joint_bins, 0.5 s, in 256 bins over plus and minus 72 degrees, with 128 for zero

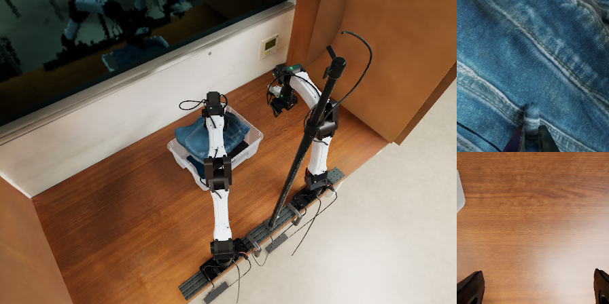R joints -15 105 104 -86 0 -13, 340 -338 215, 5 -1 -100, -2 -100 1, 69. L joints -33 132 136 -67 4 14, 458 -55 196, 33 -30 -89, -74 -68 -5, 9. Camera -261 422 1248, 45 -34 -82, -60 -80 0

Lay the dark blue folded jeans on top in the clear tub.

128 128 128 128 128 128 187 128 129 129 128 128 128 0
